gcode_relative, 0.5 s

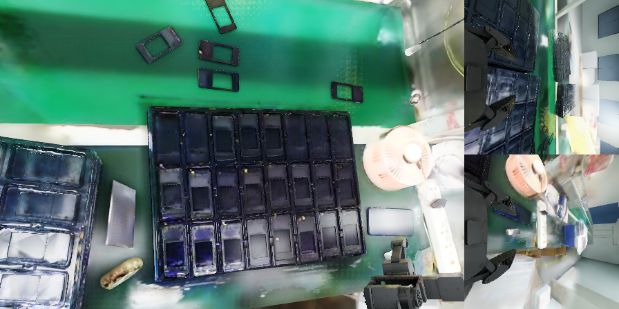R -56 -554 101, -17 -80 -57, -98 21 0, 92. L 482 448 219, 76 -30 -58, -37 -93 -1, 92. Camera 341 80 845, 3 -37 -93, -37 -87 33

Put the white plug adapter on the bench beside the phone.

M2
